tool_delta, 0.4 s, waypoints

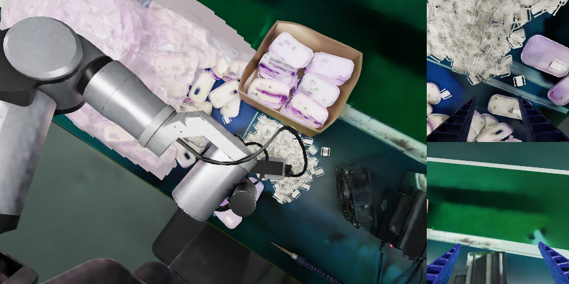R 371 510 -115, 30 57 76, 94 -2 -35, 103. L -88 691 -38, 1 100 0, -9 0 -100, 59. Camera 754, -19 98 1, 98 19 0

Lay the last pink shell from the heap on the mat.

L468364502500500444501
